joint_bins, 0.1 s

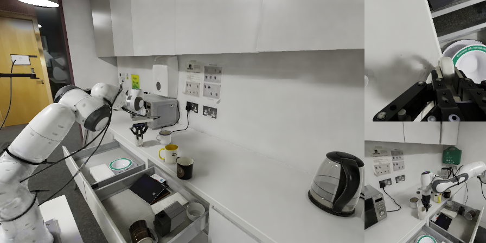R joints -16 42 54 -84 -35 109 -31, 645 272 77, 0 -1 -100, -96 29 0, 18. Camera 82 -775 580, 64 70 -31, 74 -67 2

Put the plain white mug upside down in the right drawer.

128 128 128 128 127 127 128 0
